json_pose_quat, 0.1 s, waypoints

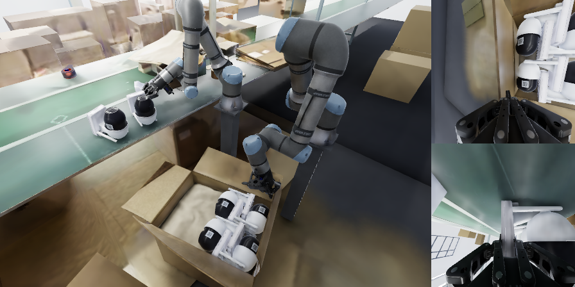R 364 -666 102, 78 -36 -51, 34 93 -15, 25. L 402 203 -110, -7 40 -91, 15 -90 -41, 0. Camera 1049 344 756, -61 -43 -66, -57 82 0
{"right": {"position": [0.364, -0.666, 0.102], "rotation": [0.471, 0.115, 0.862, -0.148], "gripper": 0.025}, "left": {"position": [0.402, 0.203, -0.110], "rotation": [0.206, -0.975, -0.079, 0.017], "gripper": 0.000}}

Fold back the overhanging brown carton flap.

{"right": {"position": [0.364, -0.666, 0.101], "rotation": [0.473, 0.115, 0.861, -0.146], "gripper": 0.044}, "left": {"position": [0.401, 0.203, -0.111], "rotation": [0.209, -0.975, -0.078, 0.017]}}
